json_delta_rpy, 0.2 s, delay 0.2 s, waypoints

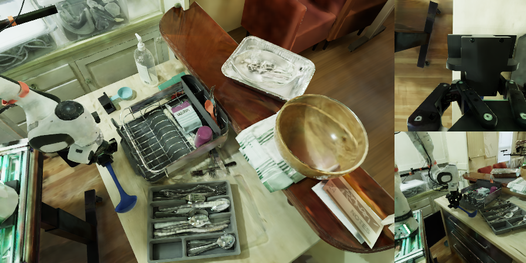R 396 72 62, -3 5 -100, 95 30 -1, 46. Camera 636 -406 960, 13 49 -86, 97 -25 1

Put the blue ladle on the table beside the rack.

{"arm": {"position": {"x": 11.7, "y": -1.0, "z": -21.3}, "rotation": {"roll": -0.4, "pitch": -0.7, "yaw": -0.9}, "grip": 0.07}}
